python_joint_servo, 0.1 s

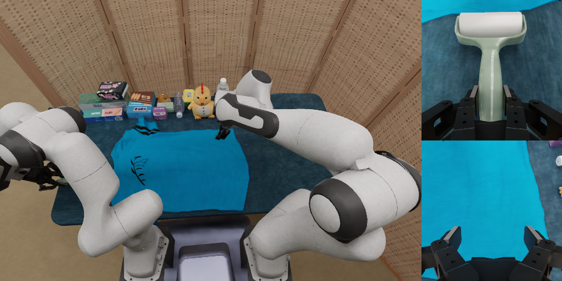R joints 39 -25 -20 -150 17 136 -119, 392 -50 267, 4 37 -93, 99 -11 0, 77. L joints 35 39 35 -108 -36 98 131, 250 654 52, 5 -62 -78, -100 -6 -1, 27. Camera -186 -17 1094, 53 0 -85, 1 -100 0
right.servo_j([0.682, -0.429, -0.341, -2.617, 0.291, 2.368, -2.080])
right.gripper.move(0.077)
left.servo_j([0.608, 0.681, 0.603, -1.879, -0.627, 1.718, 2.294])
left.gripper.move(0.027)

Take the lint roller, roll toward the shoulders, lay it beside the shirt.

left.servo_j([0.623, 0.699, 0.609, -1.851, -0.618, 1.696, 2.286])
left.gripper.move(0.000)
